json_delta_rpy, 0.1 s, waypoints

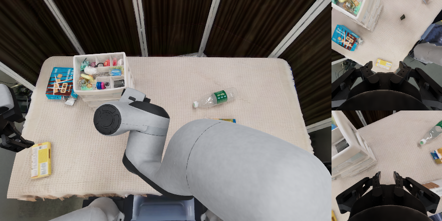R 390 103 162, 36 -5 -93, -36 -93 -9, 41. L 279 424 305, -1 0 -100, -84 -55 1, 85. Camera 153 -14 844, 35 1 -94, 1 -100 0

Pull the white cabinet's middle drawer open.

{"right": {"position": {"x": 28.7, "y": 133.9, "z": -52.4}, "rotation": {"roll": -7.1, "pitch": -5.5, "yaw": 25.4}, "grip": 0.49}, "left": {"position": {"x": -23.5, "y": 33.0, "z": 0.0}, "rotation": {"roll": -0.2, "pitch": -0.2, "yaw": 6.8}}}
